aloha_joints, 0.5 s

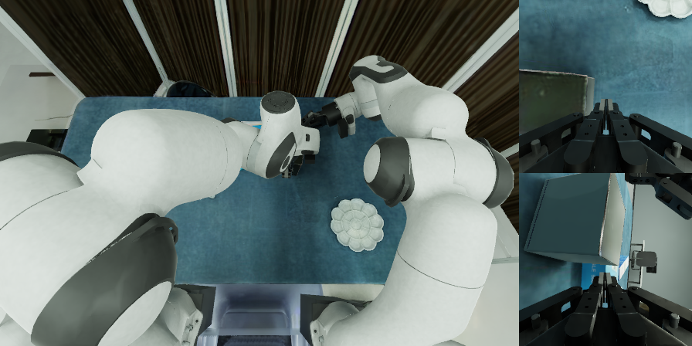R joints -5 54 0 -82 58 88 84, 604 -92 96, -33 88 -34, -10 32 94, 1. L joints -21 14 -13 -132 -12 150 23, 446 -71 122, -1 -17 -98, -100 3 0, 1. Camera 115 0 870, 38 3 -92, 7 -100 0
[-0.363, 0.240, -0.225, -2.301, -0.202, 2.615, 0.405, 0.02, -0.095, 0.939, 0.000, -1.435, 1.009, 1.529, 1.474, 0.01]

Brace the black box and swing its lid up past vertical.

[-0.370, 0.282, -0.219, -2.268, -0.180, 2.631, 0.396, 0.00, -0.091, 0.868, -0.005, -1.561, 1.015, 1.571, 1.408, 0.00]
